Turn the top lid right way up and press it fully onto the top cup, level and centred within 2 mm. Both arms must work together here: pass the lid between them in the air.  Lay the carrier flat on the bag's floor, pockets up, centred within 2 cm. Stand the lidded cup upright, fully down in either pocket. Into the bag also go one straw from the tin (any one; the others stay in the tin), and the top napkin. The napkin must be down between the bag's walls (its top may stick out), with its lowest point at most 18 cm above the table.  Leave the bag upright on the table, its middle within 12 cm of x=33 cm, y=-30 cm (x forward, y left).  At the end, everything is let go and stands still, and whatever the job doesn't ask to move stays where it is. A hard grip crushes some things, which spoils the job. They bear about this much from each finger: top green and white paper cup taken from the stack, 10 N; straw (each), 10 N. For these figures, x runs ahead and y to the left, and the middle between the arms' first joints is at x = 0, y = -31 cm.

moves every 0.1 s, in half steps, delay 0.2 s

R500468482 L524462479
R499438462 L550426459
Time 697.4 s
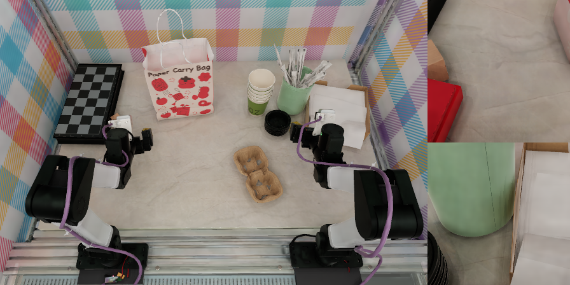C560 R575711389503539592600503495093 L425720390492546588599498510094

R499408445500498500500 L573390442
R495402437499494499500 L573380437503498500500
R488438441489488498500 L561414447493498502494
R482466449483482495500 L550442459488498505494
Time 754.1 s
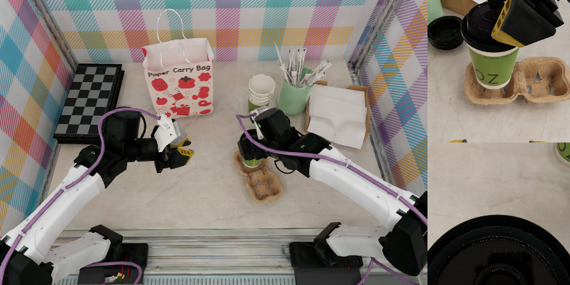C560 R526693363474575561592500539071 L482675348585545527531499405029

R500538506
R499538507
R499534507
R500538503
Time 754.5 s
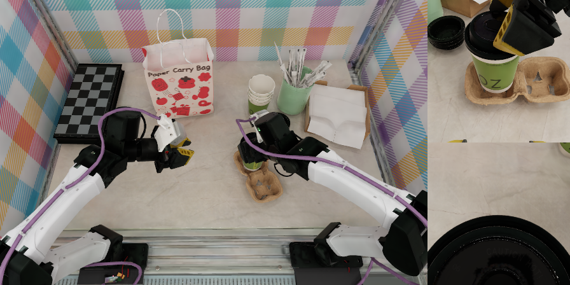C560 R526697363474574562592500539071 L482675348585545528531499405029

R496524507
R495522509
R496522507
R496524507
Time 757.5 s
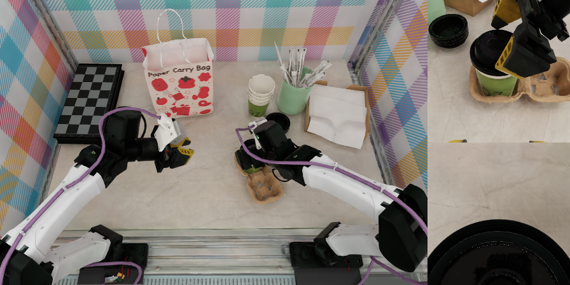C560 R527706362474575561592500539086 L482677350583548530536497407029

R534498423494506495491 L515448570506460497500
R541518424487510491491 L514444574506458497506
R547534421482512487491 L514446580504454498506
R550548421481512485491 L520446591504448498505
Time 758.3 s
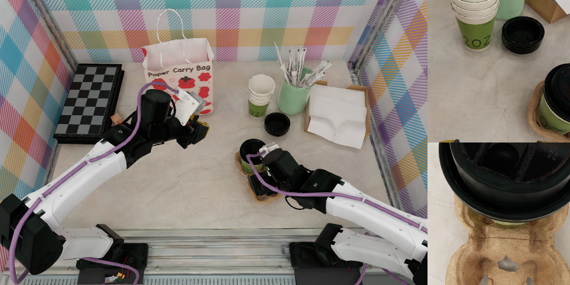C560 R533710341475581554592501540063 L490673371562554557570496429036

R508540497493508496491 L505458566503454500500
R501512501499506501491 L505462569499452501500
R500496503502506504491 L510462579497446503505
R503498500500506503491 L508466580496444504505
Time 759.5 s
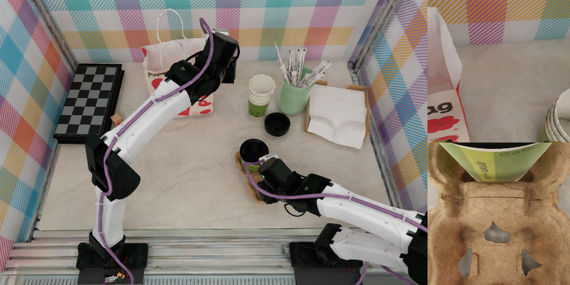C560 R535720339481585549593500537023 L501658410511554583599494491042

R501500499499500499492 L482506508502472504505
R501502499500500497495 L482506505506476503505
L489500509510478498500
L495500509510484498500
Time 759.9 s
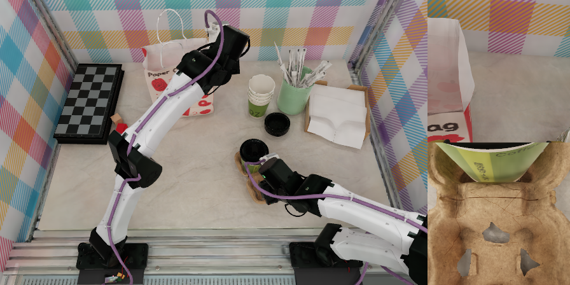C560 R536719339481585549593500536012 L500658413500554584600493504047

L501500514511484497500
L504502517511484497500
L505496518514484494500
L508492521517484493500
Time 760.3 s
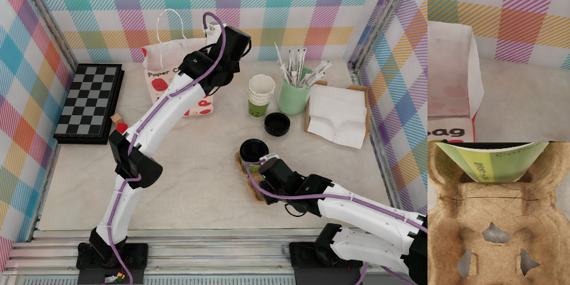C560 R536719339481585549593500536012 L499658414496551586599490510047

L505486518517486493500
L505488512512488495500
L503494508510492498500
L503496506506494500500
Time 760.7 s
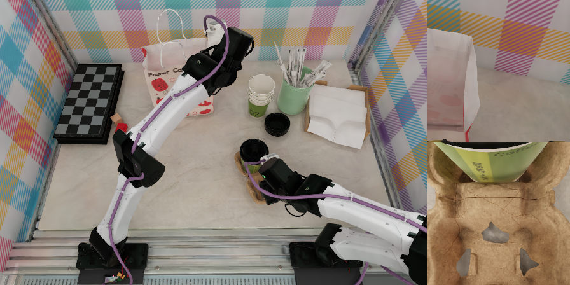C560 R536719339481585549593500536012 L500657417494547588598486514047

L503496503504494501500
L501496501504494501500
L500498500503494503500
L498502496502496504500
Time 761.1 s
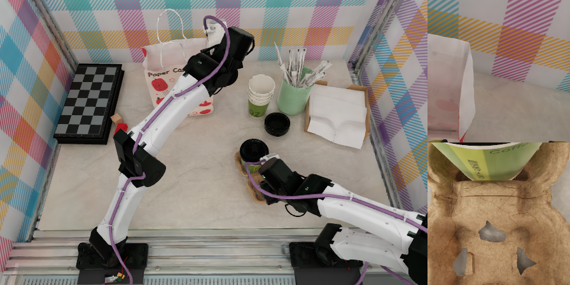C560 R536720339482585549593499536012 L501657418493545589598484515047

hold
L497504497
L497504500
L499504499
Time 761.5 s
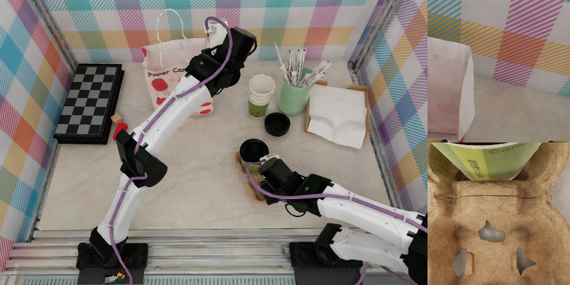C560 R536720339482585549593499536012 L501656417491544589597485517047

hold
hold
hold
L500496500
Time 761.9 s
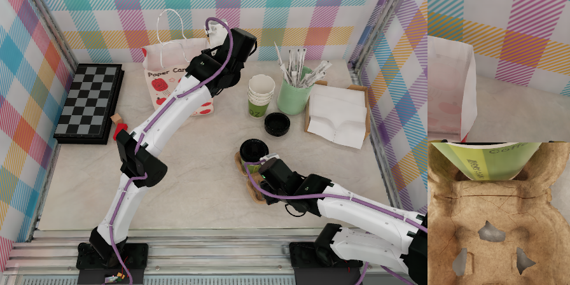C560 R536720339482585549593499536012 L501658417491545589598486517047

L500492500
L500492500
R496514502 L493496478510500509500
R492530503499498501500 L486498453518498522500
R490542508 L470490432528498528500
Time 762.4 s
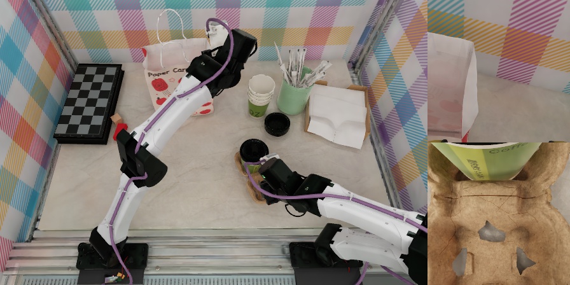C560 R536720339482585549593499536012 L500660417490545589598488518047

R491546510 L461444433548498522500
R488538513505498507500 L438424449554496508500
R484528518506496508500 L423422466554494500500
R484518515506496508500 L434428484545494495500
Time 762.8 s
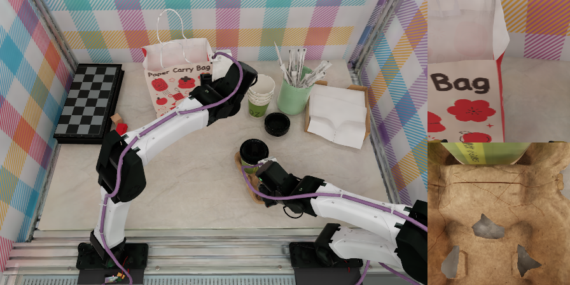C560 R536728339484587547593497536012 L493669403483534593599507515047

R487514515505496507500 L435440485541496494494
R491516513503496506500 L428452484539498495494
R492516512503496506500 L428460484534498495495
R496520507 L449450497527498494500
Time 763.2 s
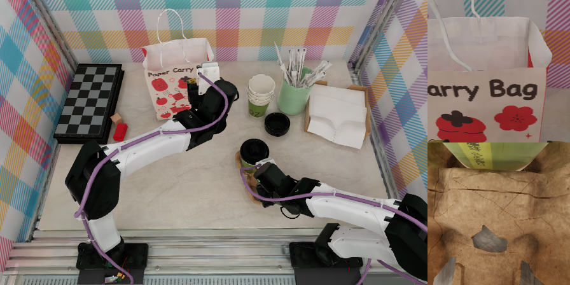C560 R534729341483586549593498536012 L486669399483521596599506516042

R500524503 L476440505522498490500
R503522500 L486448506515498492500
R506522497 L486462504510498495500
R507522493494496497500 L485468502506498497500
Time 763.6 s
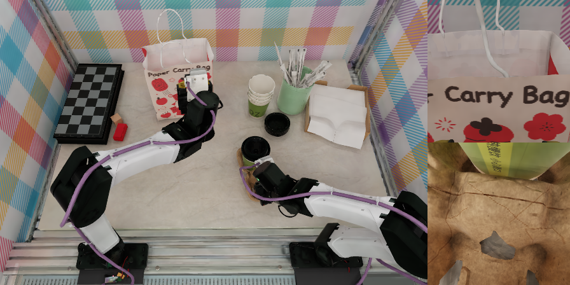C560 R533729343481584551593500536011 L481666398483512598599503517041

R508522491494496497500 L485470502506500497500
R508522491494496497500 L487472502
R508522491494496497500 L492480503
R508522491494496497528 L499492501
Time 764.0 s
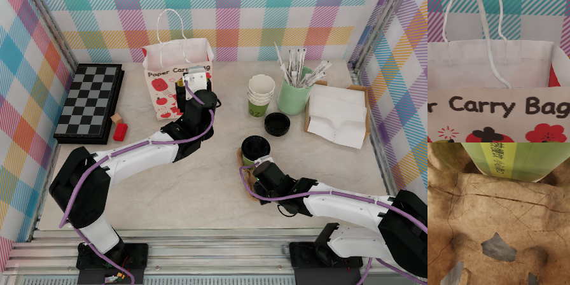C560 R533729343481584551593500536011 L479663398482510598598502518041

R508522491494496497528 L504502501
R508520491494496497527 L504502501
R508520491494496497527 L504502501
R508520491494496497527 L504502501
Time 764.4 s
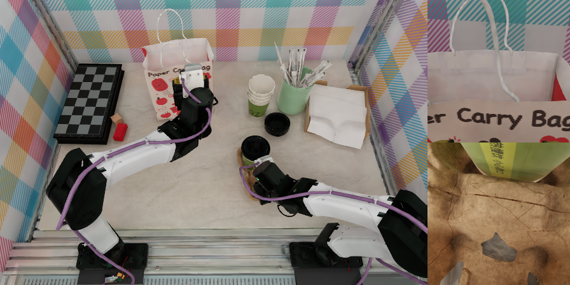C560 R533729343480584551593500536012 L479662398482510598598501518041

R511492491494496497527 L504502501
R511460491494496497527
R512454489494498497527
R514428496497498500526
R514414502499498501526
R520404505500498503526
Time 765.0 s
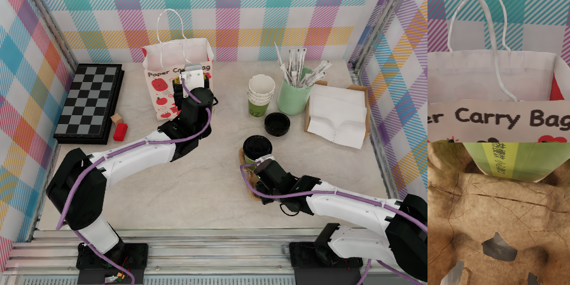C560 R535725342482585549593499536012 L479662398482510598598501518041

R524402503500496503526
R531406498499496501526
R535408497497496500526
R524430495497494500526
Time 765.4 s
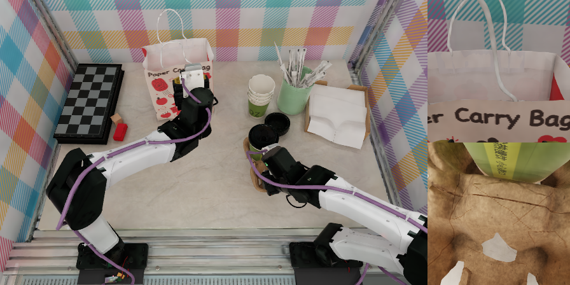C560 R538711344482584550594499534013 L479662398482510598598501518041

R524428495499494501526
R525424493499494501525
R531406498500494503510
R522422496503494503500
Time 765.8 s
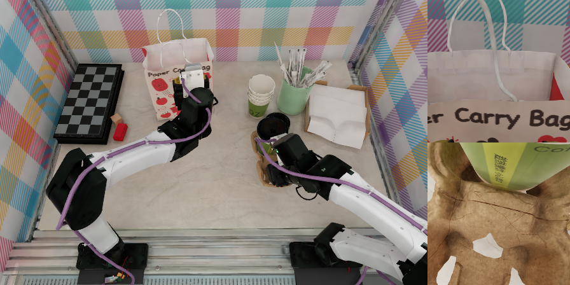C560 R543701345484586549594499533038 L479662398482510598598501518041

R524426492500492503500
R525426487499492501500
R531408493500494503500
R519426493502494504500
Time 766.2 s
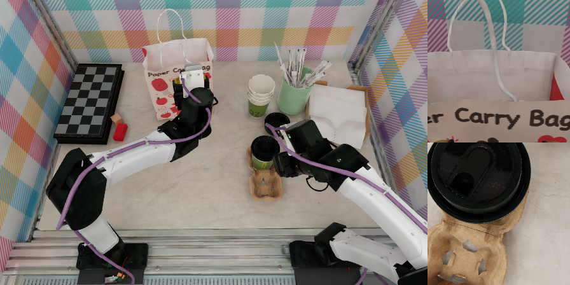C560 R547689346484585550595498532039 L479662398482510598598501518041

R521436492499492501500
R523438489494492500500
R527418494496494502500
R517432493500492503500
